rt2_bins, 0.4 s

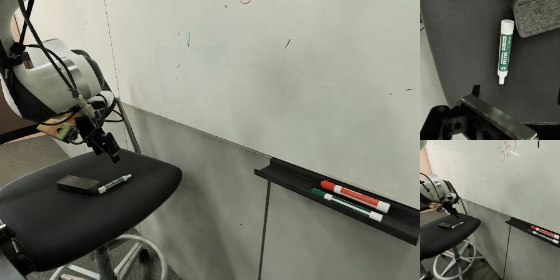R 508 263 -24, 29 0 -96, -1 100 0, 89. Camera 163 -375 301, 75 54 -38, 58 -81 -1

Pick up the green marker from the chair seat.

0 128 125 108 128 128 125 0
